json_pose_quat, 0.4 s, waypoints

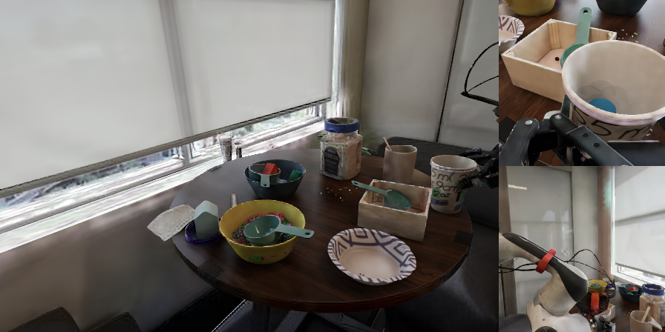R 439 -141 77, 71 57 -42, 62 -79 -3, 80. Camera 300 616 401, 68 -62 -38, -69 -72 -7
{"arm": {"position": [0.439, -0.141, 0.077], "rotation": [0.187, -0.800, -0.267, -0.504], "gripper": 0.080}}

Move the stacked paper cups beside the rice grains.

{"arm": {"position": [0.447, -0.151, 0.072], "rotation": [0.175, -0.798, -0.270, -0.510], "gripper": 0.089}}
